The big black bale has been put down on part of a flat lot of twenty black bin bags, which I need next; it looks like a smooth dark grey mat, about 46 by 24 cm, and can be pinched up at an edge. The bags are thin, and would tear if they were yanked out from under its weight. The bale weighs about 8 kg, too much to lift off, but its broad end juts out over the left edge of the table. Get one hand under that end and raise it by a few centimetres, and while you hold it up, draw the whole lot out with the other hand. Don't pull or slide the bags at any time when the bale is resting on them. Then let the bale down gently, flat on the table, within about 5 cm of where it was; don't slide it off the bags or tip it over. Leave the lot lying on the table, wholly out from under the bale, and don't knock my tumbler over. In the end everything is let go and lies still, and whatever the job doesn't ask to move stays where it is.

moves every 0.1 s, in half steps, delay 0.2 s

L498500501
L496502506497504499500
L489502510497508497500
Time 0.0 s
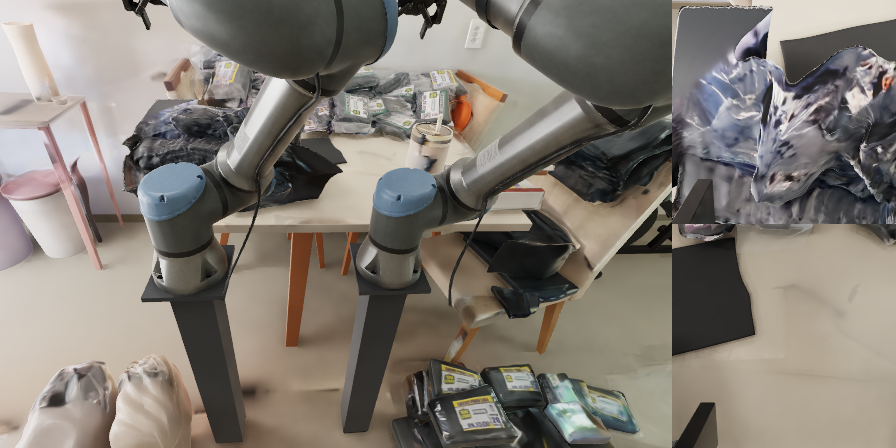C537 R543536495494587550600501509088 L406540480496588548599499510088

L482504516495514497500
L476506523494518496500
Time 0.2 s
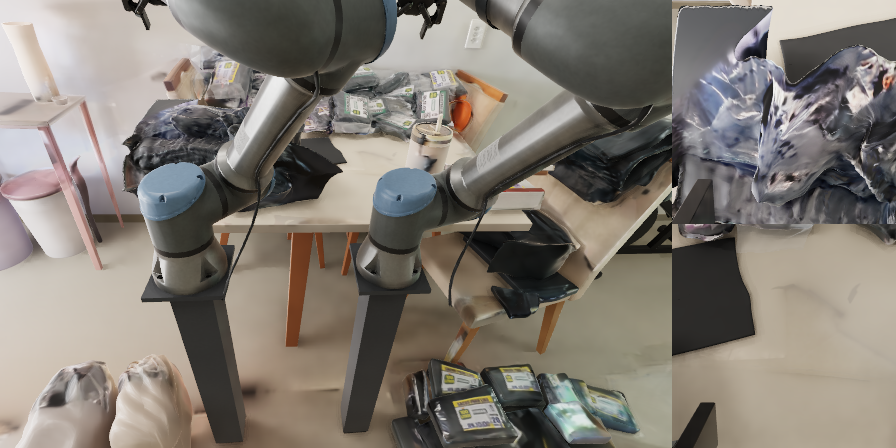C537 R543536495494587550600501509088 L406540481497588547600498509088

L471510528492524494500
L465512533491528492500
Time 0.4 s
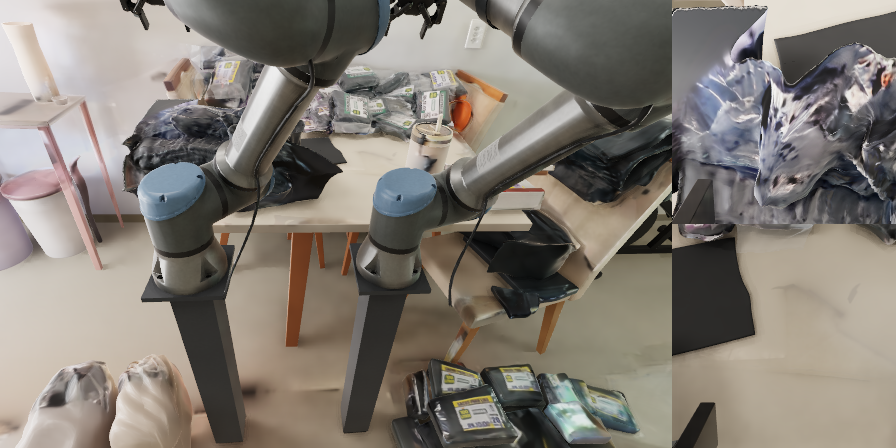C537 R543536495494587550600501509088 L404541483501589545600497503088

L458516537491530492500
L451520542492534490500
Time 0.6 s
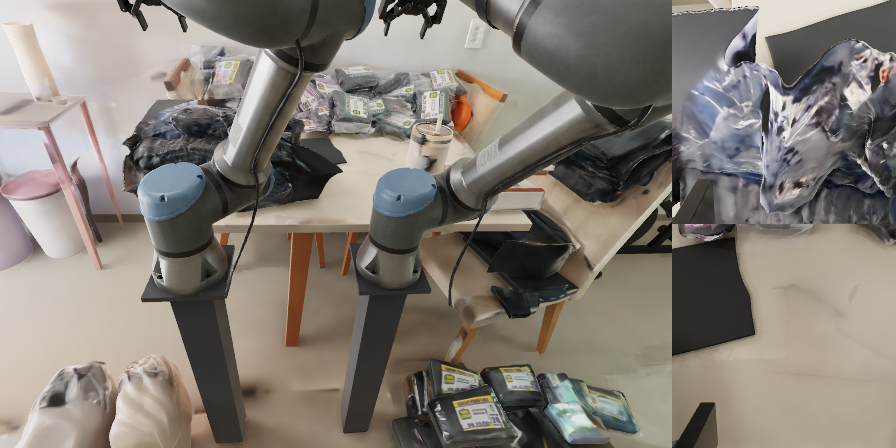C537 R543536495494587550600501509088 L401542486507590542600495494088

L446526545494536487500
L442530547497540484500
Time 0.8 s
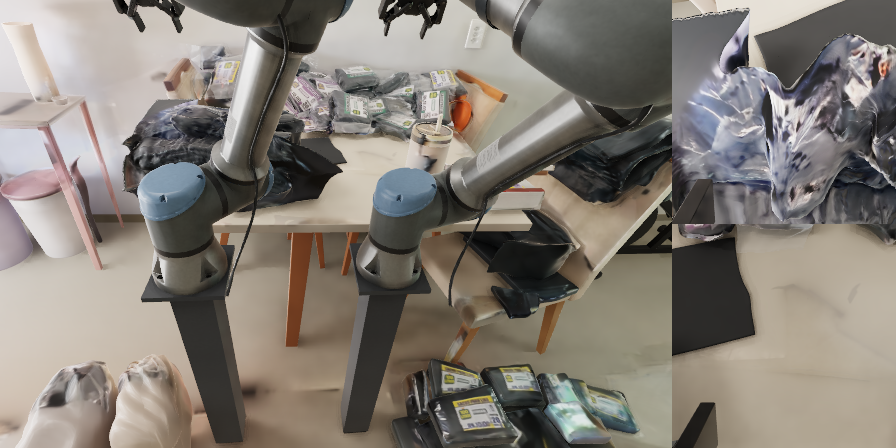C537 R543536495494587550600501509088 L396544489514591538598492484088

L437536550499540484500
L433544552500542481500
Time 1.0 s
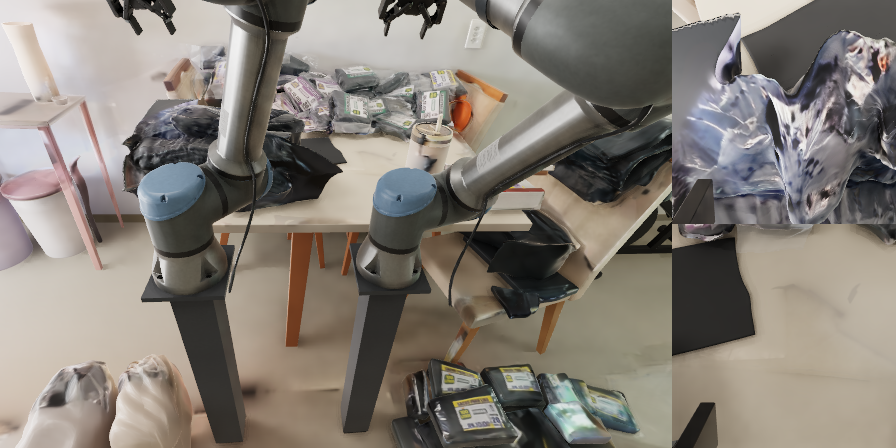C537 R543536495494587550600501509088 L391546494523591535595487472088

L427552554504542480500
L425560552507542477500
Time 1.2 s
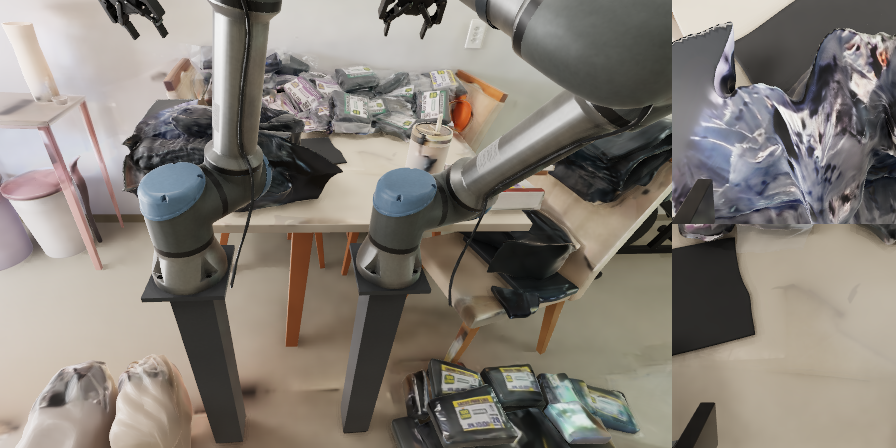C537 R543536495494587550600501509088 L385550498533589531590481460088

L421566554511542475500
L422574551515540474500
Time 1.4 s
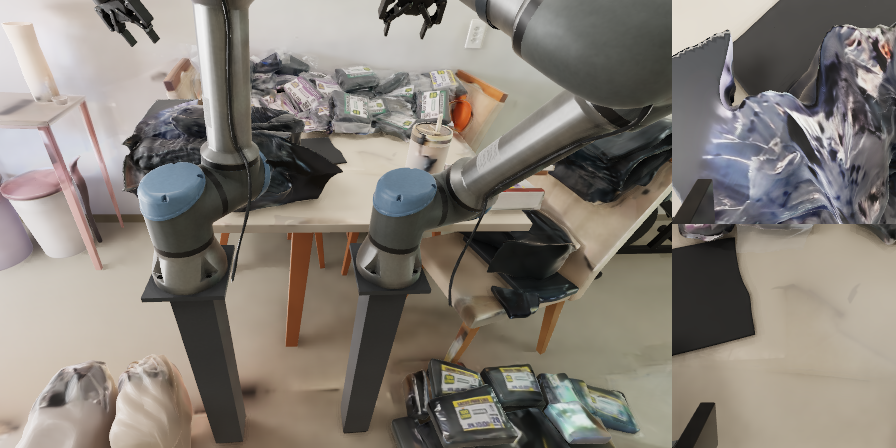C537 R543536495494587550600501509088 L378555503543586528582476447088

L420584550518538473500
L421592547520536472500
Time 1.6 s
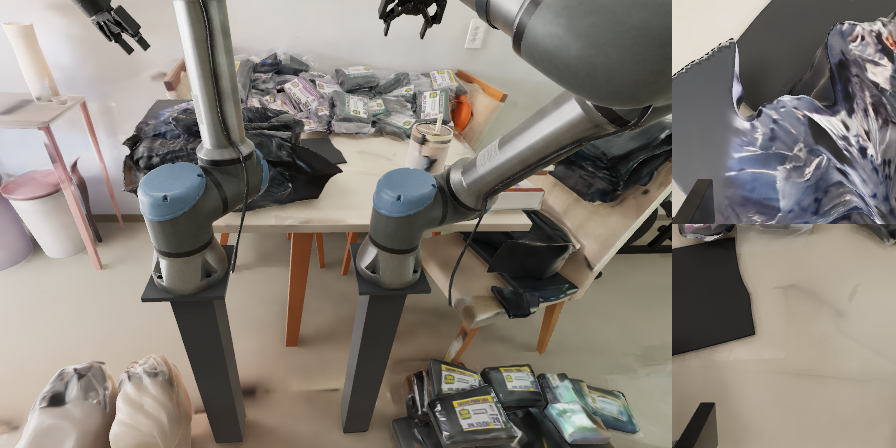C537 R543536495494587550600501509088 L371562508553581524572472436088

L422598545523534473500
L425604542527532472500
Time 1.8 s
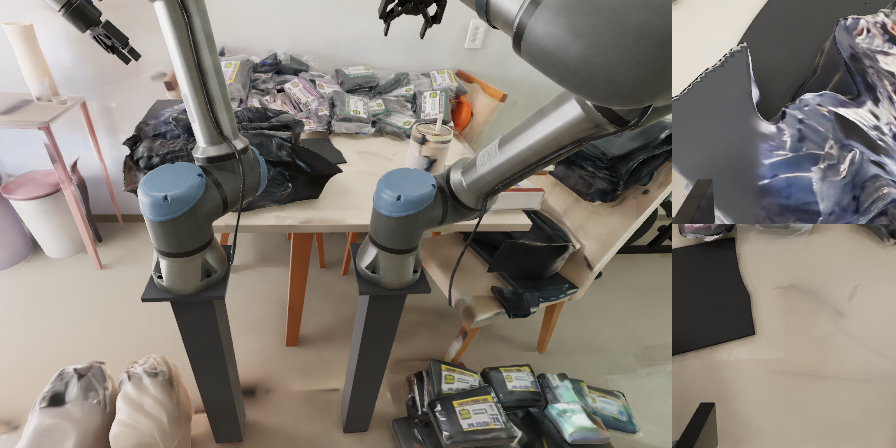C537 R543536495494587550600501509088 L364570512563574523561471426088

L430610536529526472500
L433616533530522471500
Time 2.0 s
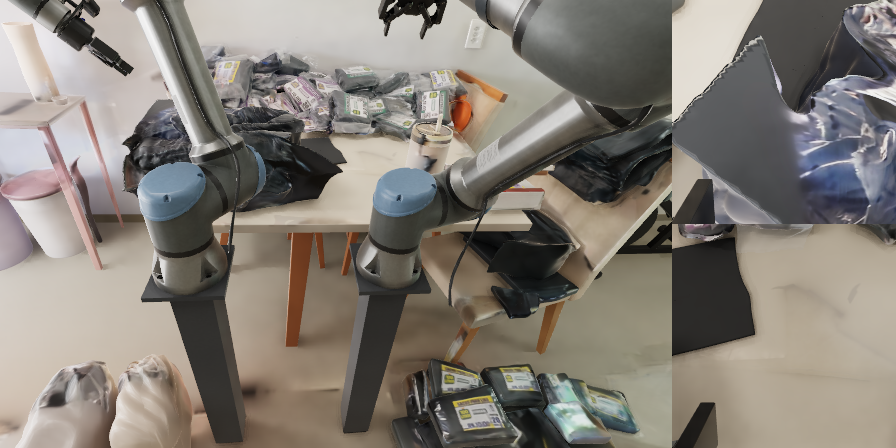C537 R543536495494587550600501509088 L358577516570569521553471420088

L439618526531518473500
L444618523534516474500
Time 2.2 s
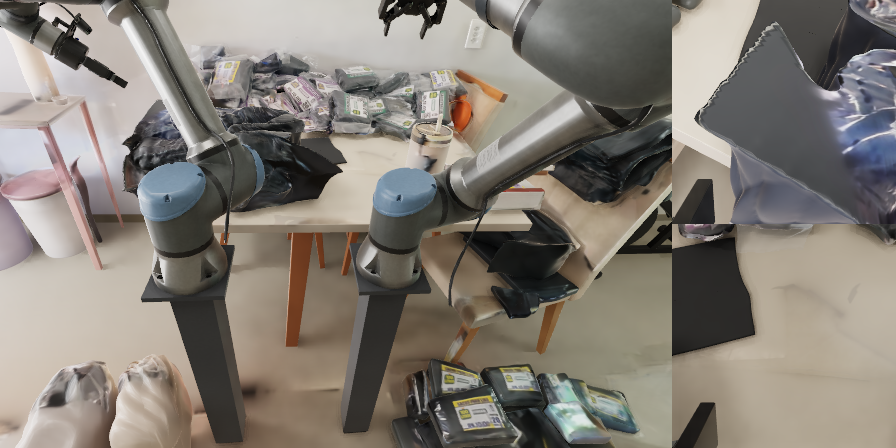C537 R543536495494587550600501509088 L352587519577560521543475413088

L449618519534514476500
L455618517533510479500
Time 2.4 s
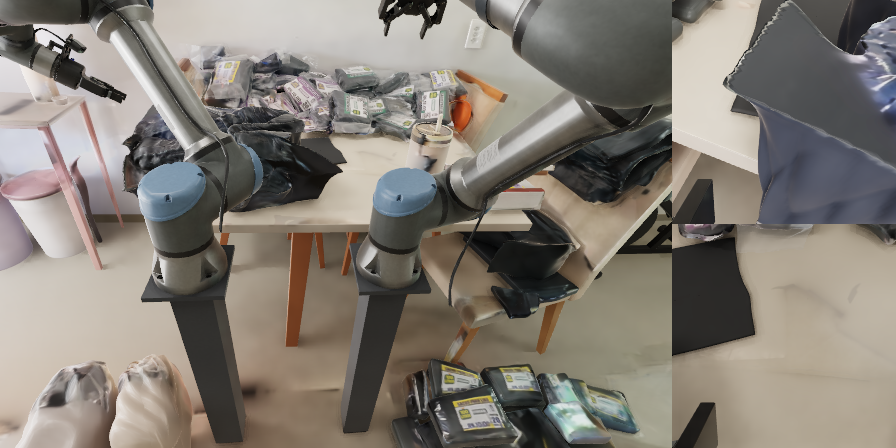C537 R543536495494587550600501509088 L345601522585548522534482408088

L462616513531506479500
L469612508529502480500
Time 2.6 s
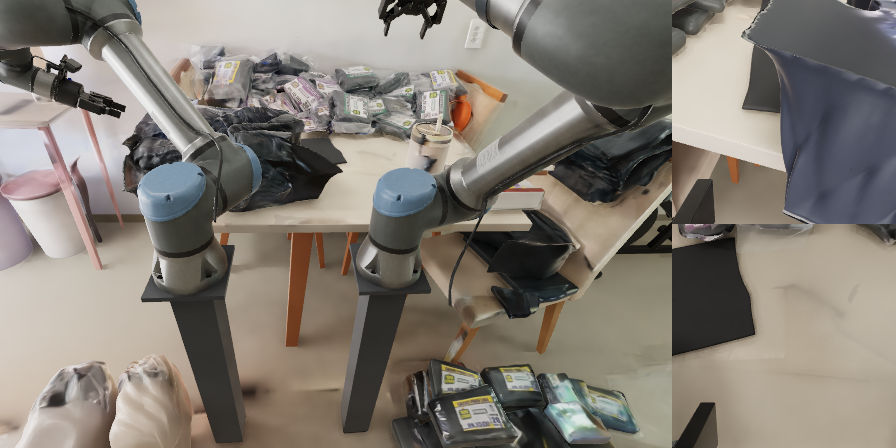C537 R543536495494587550600501509088 L341612523589539524530490405088

L474604504528502482500
L480598502527500485500
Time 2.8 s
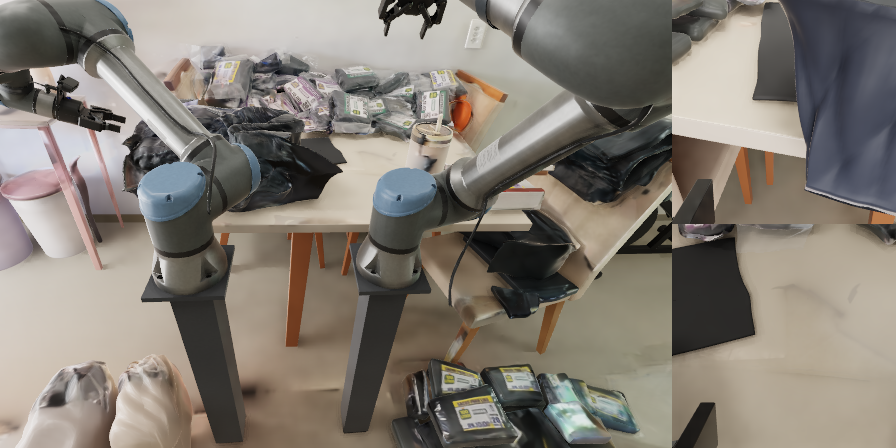C537 R543536495494587550600501509088 L339620524591533526529496404088

L484588501523500488500
L489578499520498489500
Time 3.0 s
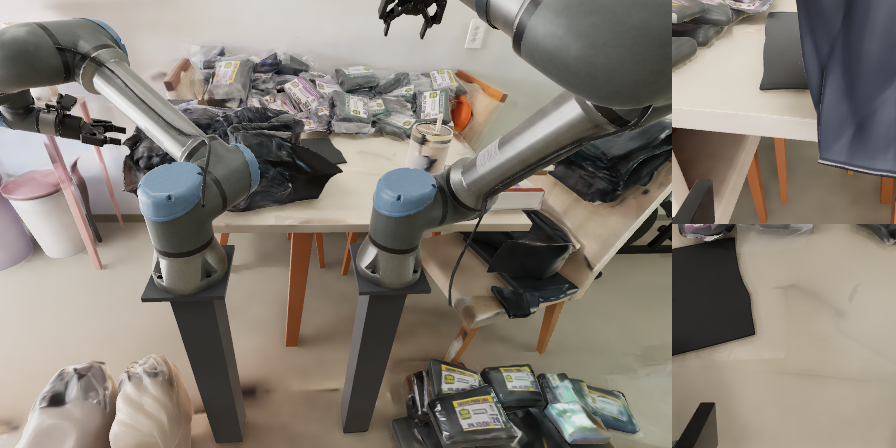C537 R543536495494587550600501509088 L336631525593524528528505404088

L491566499516498491500
L495552497514496491500
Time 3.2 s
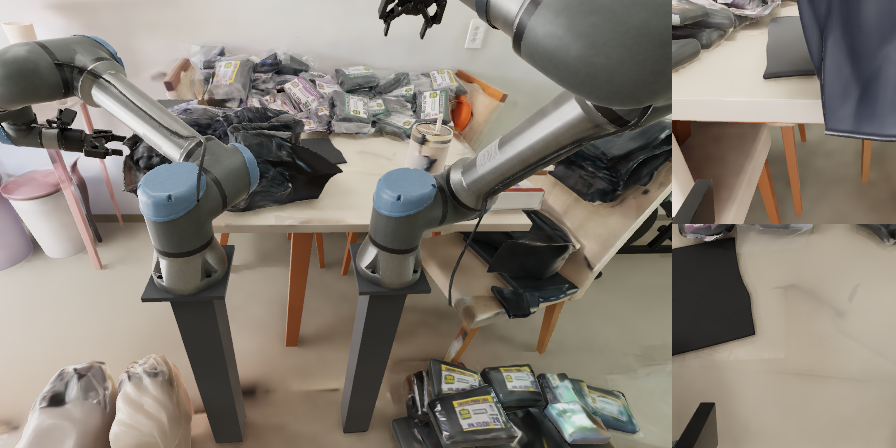C537 R543536495494587550600501509088 L335637525593520530529509405088

L496540499511498494500
L497524499505498496500
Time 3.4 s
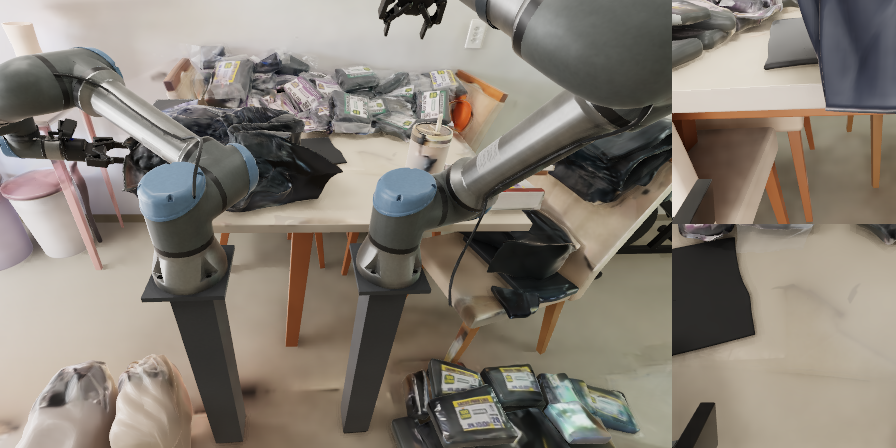C537 R543536495494587550600501509088 L334643524594516531530513405088

L498512501
hold
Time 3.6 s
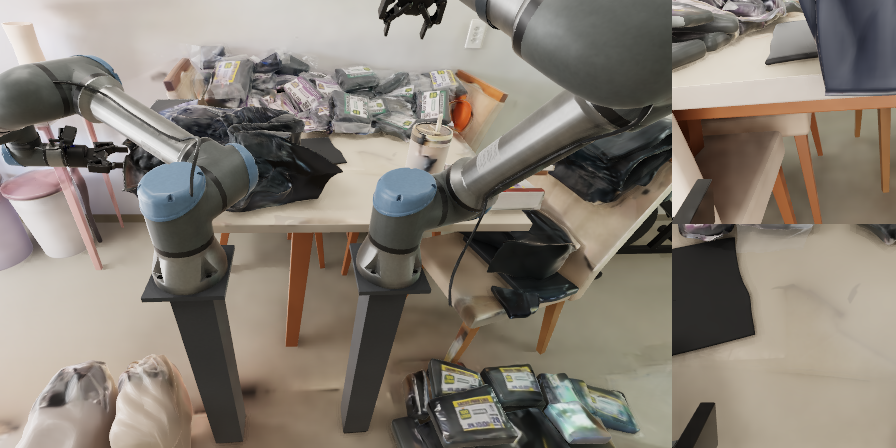C537 R543536495494587550600501509088 L334646524594513533531516406088

hold
hold
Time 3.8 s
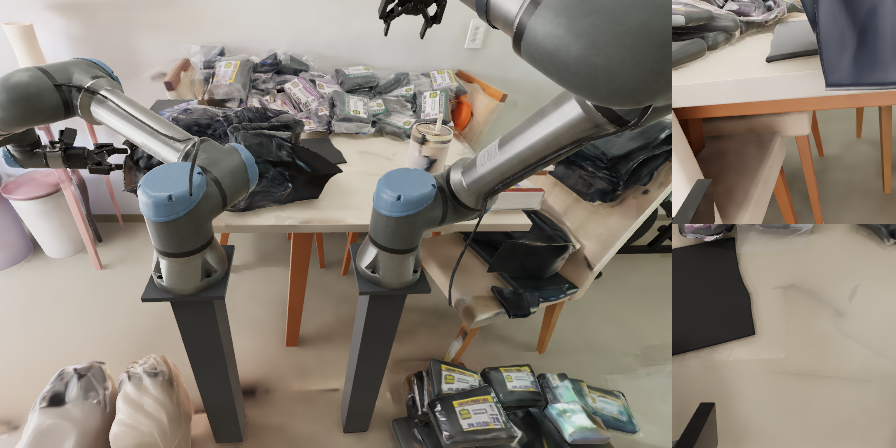C537 R543536495494587550600501509088 L334647524594512533531515406088

hold
L511504501500500500460
L523506501500500500460
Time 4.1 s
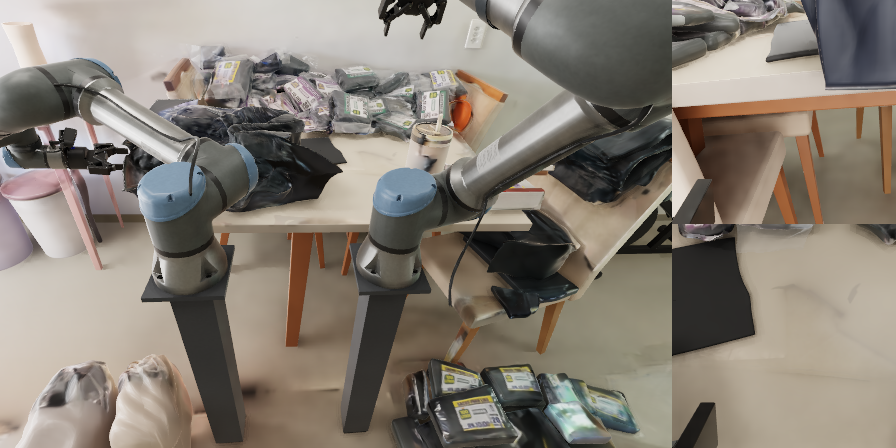C537 R543536495494587550600501509088 L334647524594512533531515406088

L532506502501500502460
L531502504501500502460
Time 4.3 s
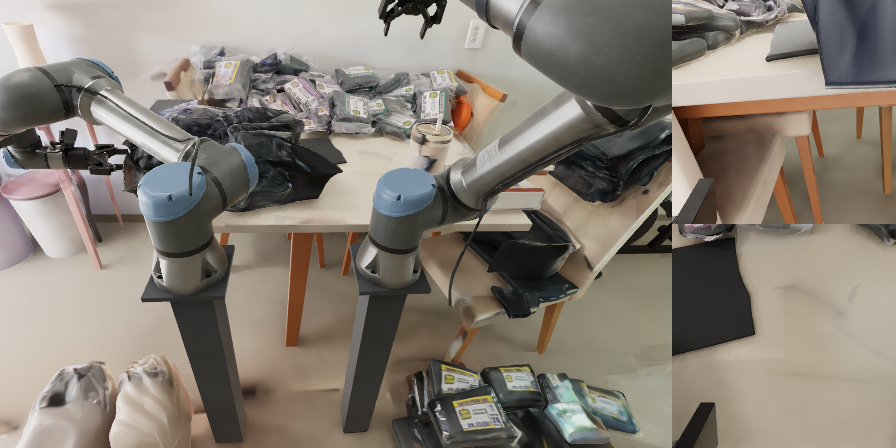C537 R543536495494587550600501509088 L336648524594512533531515406071

L527502504501500502460
L528504503500500500460
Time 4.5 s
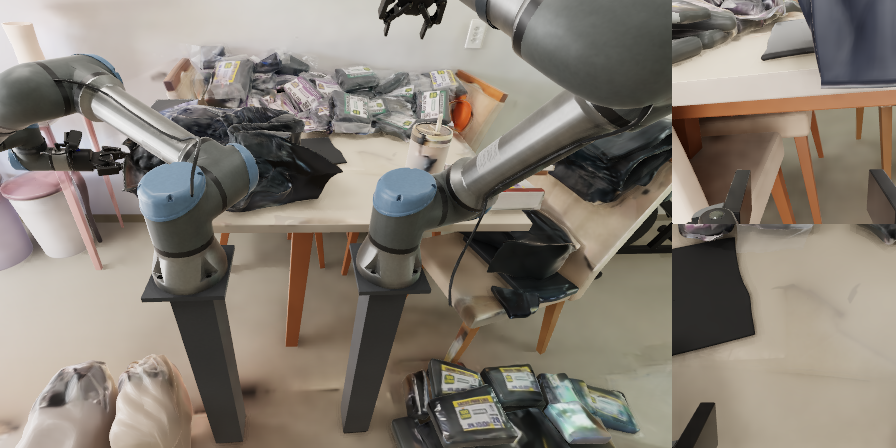C537 R543536495494587550600501509088 L338648524594512533531515406050

L528504503500500500470
L531504504500500500485
